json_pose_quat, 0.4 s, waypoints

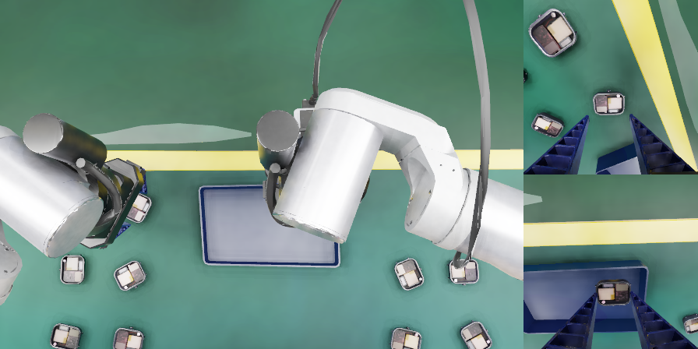R 334 -56 52, 0 0 -100, 2 -100 0, 44. L 325 209 41, 0 0 -100, 90 -44 0, 54. Camera 300 5 709, 11 1 -99, 0 -100 -1
{"right": {"position": [0.334, -0.056, 0.052], "rotation": [0.000, 1.000, 0.008, 0.001], "gripper": 0.044}, "left": {"position": [0.325, 0.209, 0.041], "rotation": [0.002, 0.847, 0.531, -0.001], "gripper": 0.054}}

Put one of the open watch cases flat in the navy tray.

{"right": {"position": [0.334, -0.058, 0.035], "rotation": [0.001, 1.000, 0.007, -0.001], "gripper": 0.032}, "left": {"position": [0.326, 0.212, 0.023], "rotation": [0.000, 0.847, 0.531, -0.002]}}
